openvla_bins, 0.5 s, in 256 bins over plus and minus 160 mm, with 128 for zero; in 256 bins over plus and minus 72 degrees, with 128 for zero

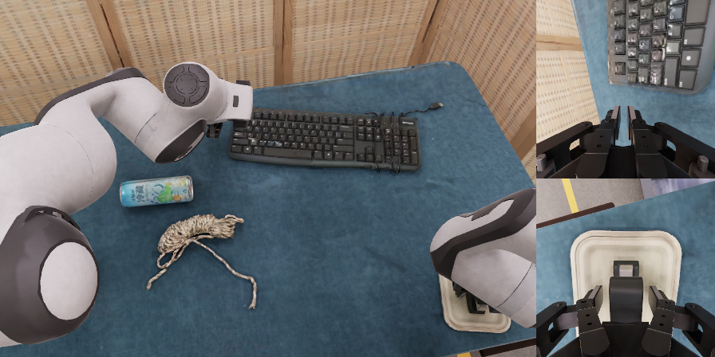R 403 218 868, 0 51 86, -100 -6 3, 52. L -109 -150 1015, 4 -2 100, -7 100 2, 10. Camera 879, 0 -52 -86

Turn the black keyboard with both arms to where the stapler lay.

125 100 98 128 128 128 168 128 128 128 128 128 128 30
